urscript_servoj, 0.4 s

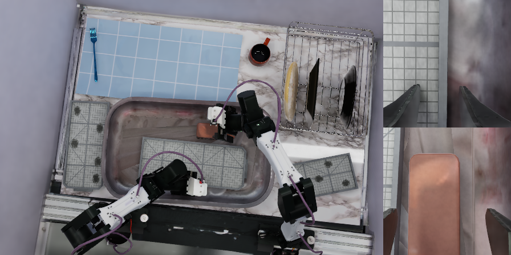R joints 27 115 88 -34 -48 -54, 357 3 103, -6 81 -58, 100 6 -2, 69. L joints -48 74 28 -5 27 31, 146 62 32, 4 -70 -71, -100 -5 -1, 32. Camera 148 55 1505, 14 2 -99, 13 -99 0
servoj([0.4781, 2.0043, 1.5305, -0.5981, -0.8313, -0.9385]) # right
rq_move(49) # right
servoj([-0.8434, 1.2999, 0.4812, -0.0949, 0.4758, 0.5363]) # left
rq_move(159) # left

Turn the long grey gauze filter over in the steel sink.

servoj([0.4781, 2.0043, 1.5286, -0.5981, -0.8314, -0.9385]) # right
rq_move(45) # right
servoj([-0.8392, 1.3220, 0.4804, -0.0984, 0.4988, 0.5653]) # left
rq_move(155) # left
